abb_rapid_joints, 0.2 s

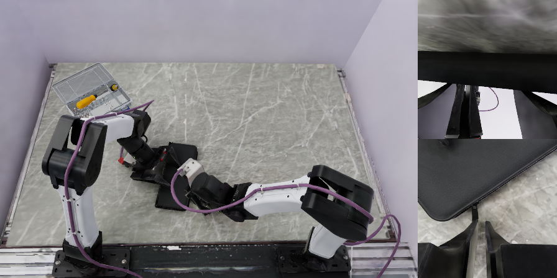R joints 66 96 40 6 12 14, 177 17 18, 46 49 -74, 73 -68 0, 9. L joints -17 114 65 -51 35 -82, 251 97 35, -29 -51 -81, 92 -40 -8, 70. Camera -167 25 960, 51 -4 -86, -2 -100 4
T_ROB_R: MoveAbsJ [65.7,95.6,40.0,6.4,12.1,13.7], vmax, fine, tool0;
T_ROB_R: g_MoveTo 8.5;
T_ROB_L: MoveAbsJ [-16.8,114.1,65.5,-50.8,34.6,-81.8], vmax, fine, tool0;
T_ROB_L: g_MoveTo 69.5;

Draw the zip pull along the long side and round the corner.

T_ROB_R: MoveAbsJ [57.6,96.0,40.7,8.5,-4.9,-6.5], vmax, fine, tool0;
T_ROB_R: g_MoveTo 0.0;
T_ROB_L: MoveAbsJ [-16.7,116.5,64.2,-50.2,29.7,-82.7], vmax, fine, tool0;
T_ROB_L: g_MoveTo 70.0;
